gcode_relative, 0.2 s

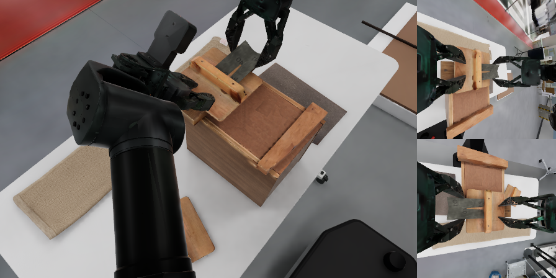R 541 -60 244, 5 33 -94, 100 1 5, 64. L 549 74 244, 4 -71 -70, -100 0 -6, 39. Camera 234 389 780, 36 -38 -85, -73 -68 0

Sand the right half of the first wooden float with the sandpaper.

T1 G91 G1 X16.2 Y-0.8 Z1.2 A-0.5 B0.1 C-0.3 S53.3
T2 G91 G1 X0.0 Y0.0 Z0.0 A0.0 B0.0 C0.0 S38.0
